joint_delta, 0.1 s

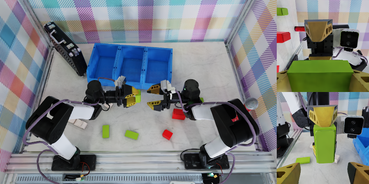R joints 20 89 26 60 -68 0, 245 -49 185, 3 100 -2, 100 -3 -4, 60. L joints -27 94 31 64 62 -91, 249 10 191, 1 -100 0, 2 0 100, 63. Camera -165 -12 950, 50 1 -87, -1 -100 -2

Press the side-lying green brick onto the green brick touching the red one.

R513522520539501515499 L500499507490501506459
